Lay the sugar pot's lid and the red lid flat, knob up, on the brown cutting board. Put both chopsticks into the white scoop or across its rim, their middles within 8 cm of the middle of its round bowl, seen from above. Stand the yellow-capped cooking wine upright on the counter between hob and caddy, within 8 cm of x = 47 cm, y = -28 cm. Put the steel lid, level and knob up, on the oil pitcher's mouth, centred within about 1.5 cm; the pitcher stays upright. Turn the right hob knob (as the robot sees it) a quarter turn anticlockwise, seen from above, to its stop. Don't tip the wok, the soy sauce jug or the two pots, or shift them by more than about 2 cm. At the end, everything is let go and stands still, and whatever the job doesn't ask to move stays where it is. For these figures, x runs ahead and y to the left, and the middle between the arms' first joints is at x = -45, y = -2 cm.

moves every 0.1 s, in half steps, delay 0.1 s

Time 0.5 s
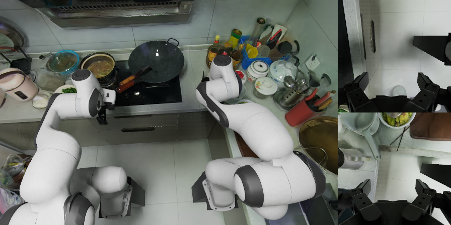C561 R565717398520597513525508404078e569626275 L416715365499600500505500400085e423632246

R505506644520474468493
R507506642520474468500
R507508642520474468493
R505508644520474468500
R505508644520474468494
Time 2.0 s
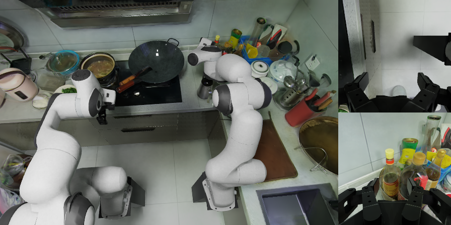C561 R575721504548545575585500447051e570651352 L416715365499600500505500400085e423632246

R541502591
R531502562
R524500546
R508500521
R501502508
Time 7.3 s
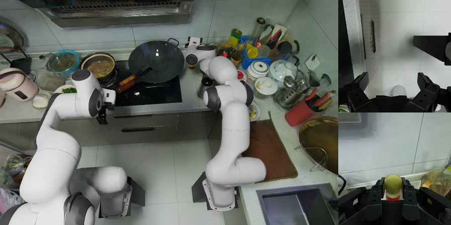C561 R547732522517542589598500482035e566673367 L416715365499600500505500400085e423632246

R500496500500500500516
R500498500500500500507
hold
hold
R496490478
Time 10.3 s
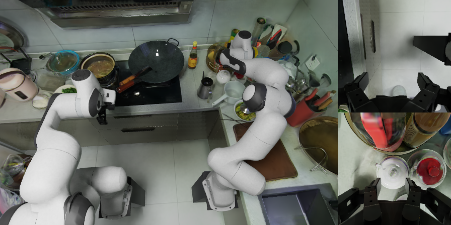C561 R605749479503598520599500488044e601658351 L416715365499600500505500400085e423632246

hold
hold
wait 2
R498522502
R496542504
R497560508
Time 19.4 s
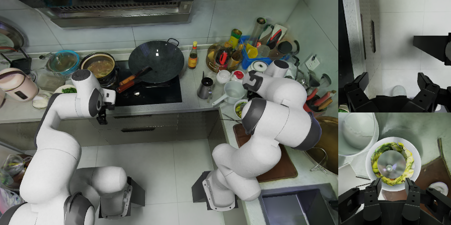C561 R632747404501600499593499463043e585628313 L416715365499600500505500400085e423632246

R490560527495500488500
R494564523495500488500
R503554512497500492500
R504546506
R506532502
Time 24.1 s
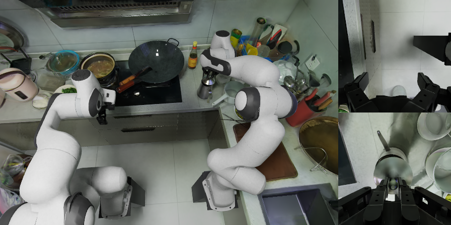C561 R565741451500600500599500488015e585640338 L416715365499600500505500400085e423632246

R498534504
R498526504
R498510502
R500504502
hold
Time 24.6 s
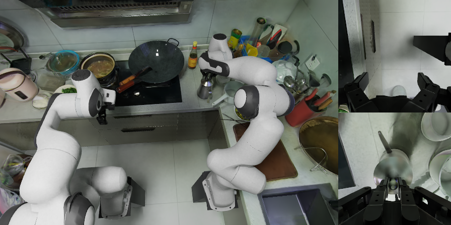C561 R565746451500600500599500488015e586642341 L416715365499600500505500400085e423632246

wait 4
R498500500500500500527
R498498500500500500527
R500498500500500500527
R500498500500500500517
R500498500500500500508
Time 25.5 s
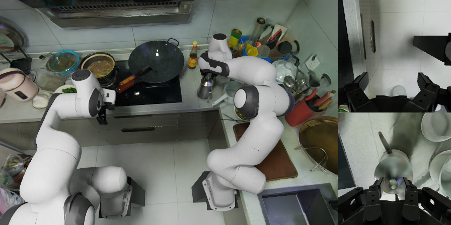C561 R565746452500600500599500488042e586641341 L416715365499600500505500400085e423632246

R500500500
hold
R500472498
R500444498
R537438513506508498500
R576456526512516495500
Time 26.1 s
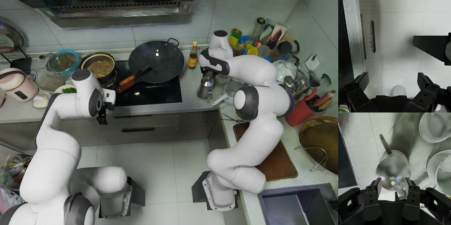C561 R567736453501600502599499486042e586641339 L416715365499600500505500400085e423632246

R618504541516522495500
R626528546518522495500
R622536550520524494500
R625534552521524492500
R624528550519524492506
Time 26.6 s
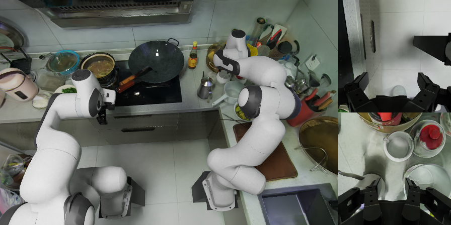C561 R599740464508598517594498465042e591643340 L416715365499600500505500400085e423632246

R618530549519524492506
R602528542516520495505
R587522537514516495500
R558514527510512495500
R544510523508510495500
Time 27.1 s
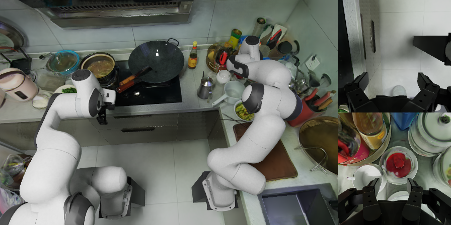C561 R625746473517594528586500449049e597649345 L416715365499600500505500400085e423632246

R517508509
R506502504
hold
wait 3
R505520508
R509540513
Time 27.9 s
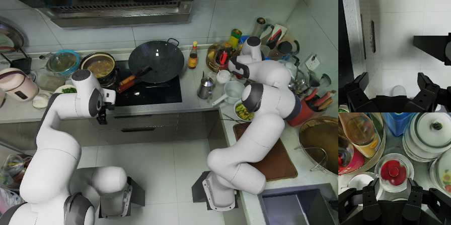C561 R627748474518594529585500447049e598653348 L416715365499600500505500400085e423632246

R514558523
R516562525
R512548521
R509540517
R507526511
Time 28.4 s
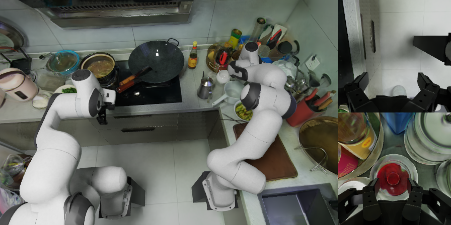C561 R630762479518594529585500447049e601660353 L416715365499600500505500400085e423632246

R505520510
R502510506500500500460
R500504504500500500460
R502500502500500500460
R502500502500500500464
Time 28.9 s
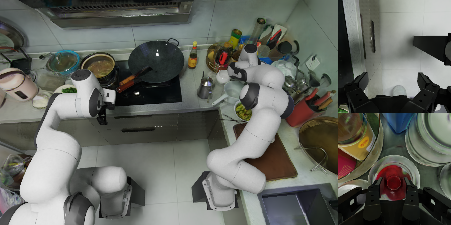C561 R630764480518594529585500447027e601663355 L416715365499600500505500400085e423632246

R502500502500500500473
R500502502500500500476
R500500500500500500476
R500476498500500500476
R502452496
R502418480
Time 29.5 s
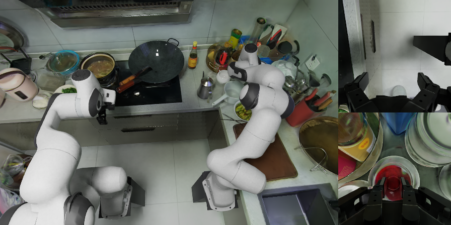C561 R631760480519594529585499447024e600660352 L416715365499600500505500400085e423632246

R503408466
R514438423500518502490
R523472390500536502490
R525504366500542500490
R524508370502540498490
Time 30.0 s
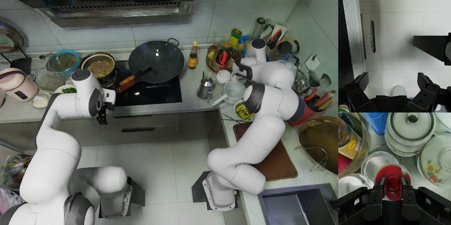C561 R636747460523594524572500431024e596645340 L416715365499600500505500400085e423632246

R524508370502538498490
R526510370502538498490
R526508370500540500490
R526508372500540500490
R526508372502538500490
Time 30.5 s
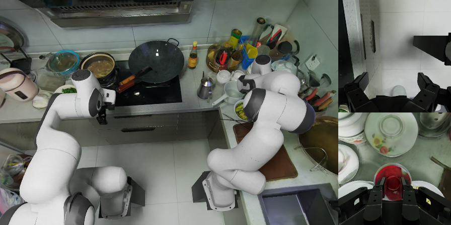C561 R643750427531594513542499409024e589633324 L416715365499600500505500400085e423632246

R526508370502538498490
R526508368502538498490
R526508372500538498490
R526508372502538500490
R528510371502538500490
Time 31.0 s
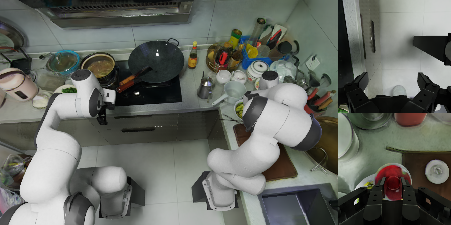C561 R650752393534594502507499400024e583627310 L416715365499600500505500400085e423632246

R526508372502538500490
R526508372500538498490
R524508372500538498490
R526508372500538498490
R526512374500538500490
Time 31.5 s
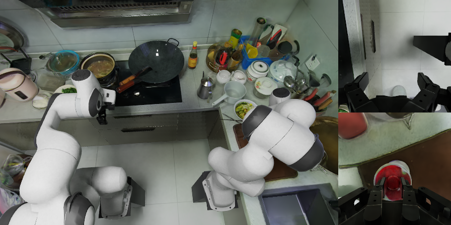C561 R658755360533594490472500404024e579624299 L416715365499600500505500400085e423632246

R526514374500540500490
R520538398500534500490
R516560419500526498490
R507584459502512498490
R507590481
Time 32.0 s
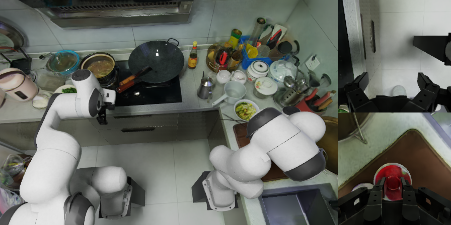C561 R663767335529594481447499415024e584625298 L416715365499600500505500400085e423632246

R504576498
R504562502
R502540504
R500530502
R500512500
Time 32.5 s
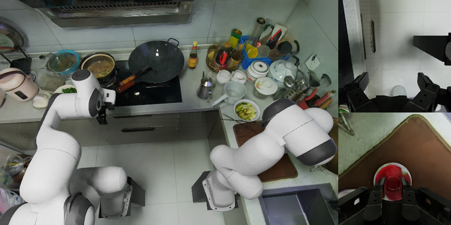C561 R663781335529594481448499415024e597629307 L416715365499600500505500400085e423632246

hold
hold
hold
R498498502500500500525
R498496500500500500525
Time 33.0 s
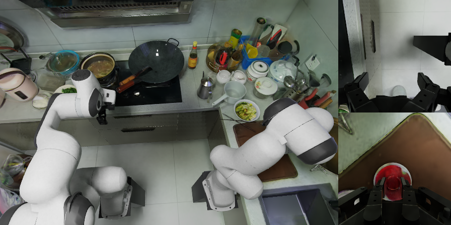C561 R663782335530594482448500415024e598630308 L416715365499600500505500400085e423632246

R498498500500500500525
R498498498500500502517
R500500500500500502508
hold
hold
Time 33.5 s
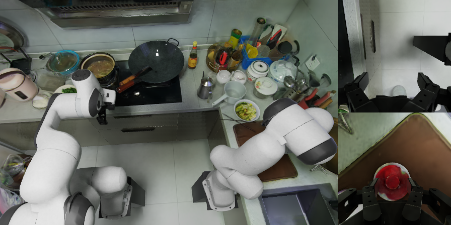C561 R663781335529594482448500415049e596629306 L416715365499600500505500400085e423632246

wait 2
R500476500
R500454500
R481426516500500502500
R461420533502502504500
R429452568505502510494
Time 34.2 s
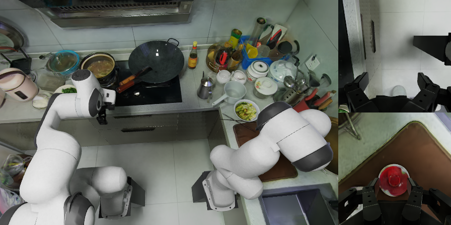C561 R660769339529594483447501415049e588626302 L416715365499600500505500400085e423632246

R412486585505502512494
R405514594505502516492
R411508591507502513500
R415502591507502511493
R413504591507502511500
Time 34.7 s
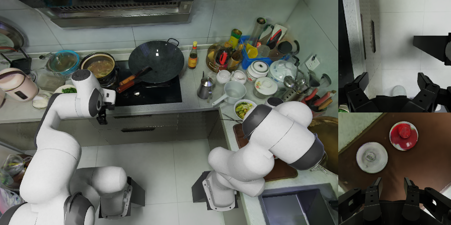C561 R638767361519598489447501415038e580625302 L416715365499600500505500400085e423632246

R411506593505504514493
R413506593505502514500
R413504591507502511493
R411504591507502511500
R417506587507502511494
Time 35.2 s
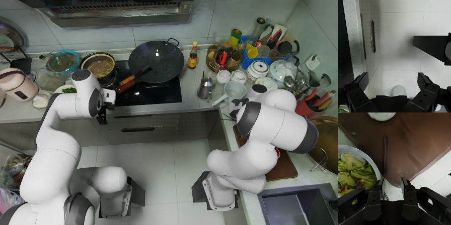C561 R615768385509599495446501416027e578626310 L416715365499600500505500400085e423632246

R421506587505502512500
R433506571505502510495
R442504559503502510500
R461504541502502506500
R470502532502502506500
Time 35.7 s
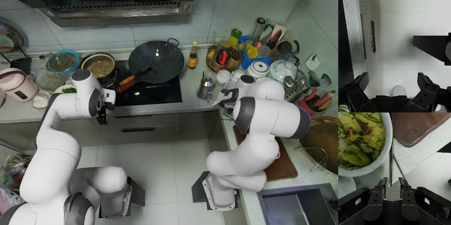C561 R599769402501600499445500417021e578628318 L416715365499600500505500400085e423632246

R485502515
R494502504
hold
hold
hold
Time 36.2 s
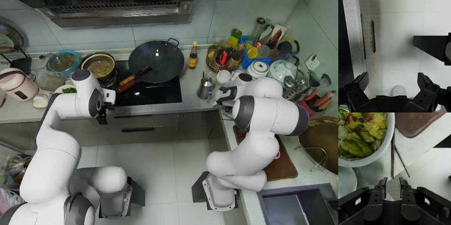C561 R597769404500600500444500417021e579629320 L416715365499600500505500400085e423632246

hold
hold
R500522502
R500544502500502500500
R500564502
R502566502
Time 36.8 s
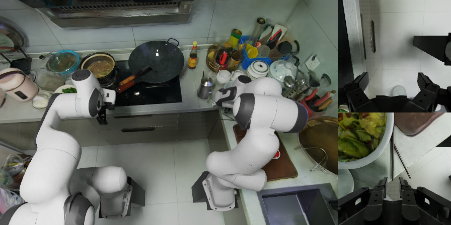C561 R597777404499600500443499418021e581631325 L416715365499600500505500400085e423632246

R502554504
R502546502
R500530502
R500522502
R500508502500502498479
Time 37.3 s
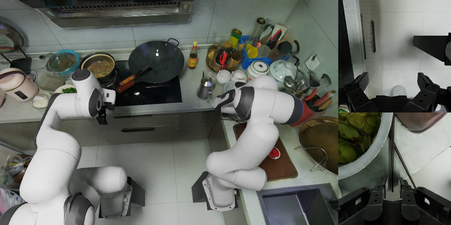C561 R597788404499600500443499418021e584636333 L416715365499600500505500400085e423632246

R502504502500502498479
R500500500500500498483
R500498500500500500492
hold
hold
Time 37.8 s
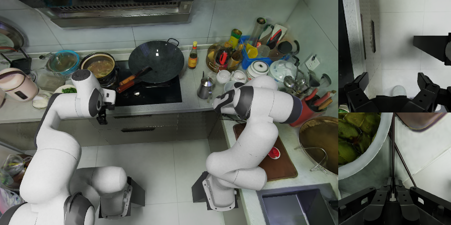C561 R597788404500600500443500418004e584637334 L416715365499600500505500400085e423632246

hold
hold
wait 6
R498486496
R495470492
R489444483
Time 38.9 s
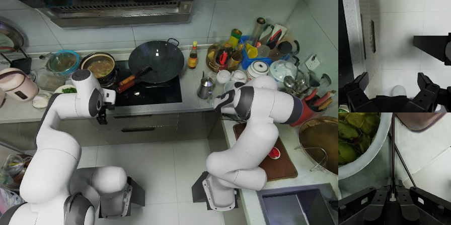C561 R597785404500600500443500418004e582635330 L416715365499600500505500400085e423632246

R482430475
R486404481
R495386492
R503388534
R503404564498498500496
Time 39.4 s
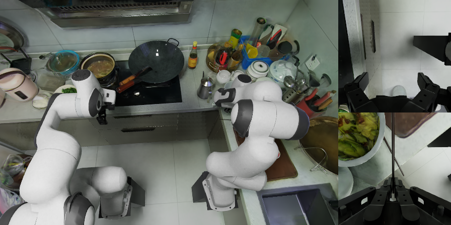C561 R595760402501600500443501418004e577628317 L416715365499600500505500400085e423632246

R503454608
R506488624498496502496
R507512636
R509508634498496500496
R508496626
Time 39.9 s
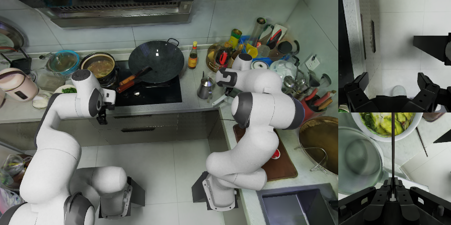C561 R596755432499600500446500416004e580634329 L416715365499600500505500400085e423632246

R506498620500498500496
R506504606500498500496
R507506594
R505522562498498498496
R503540538
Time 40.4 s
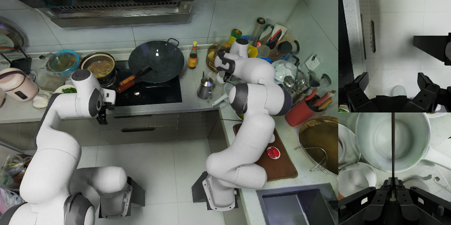C561 R597755457499600500447500415004e584645346 L416715365499600500505500400085e423632246

R503544512
R503532508
R500510502
R500506502
R500504502
